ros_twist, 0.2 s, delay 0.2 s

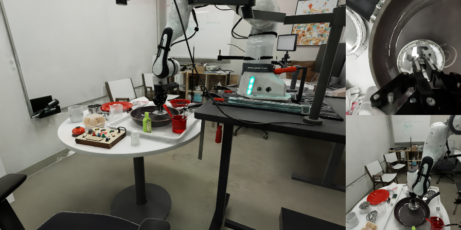R 543 -93 70, 0 -1 -100, 21 98 -1, 16. Camera -16 935 430, 39 -86 -33, -91 -42 0

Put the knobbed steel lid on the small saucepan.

twist: {linear: {x: -0.047, y: -0.139, z: 0.010}, angular: {x: 0.00, y: 0.00, z: 0.00}}
gripper: {position: 0.000}
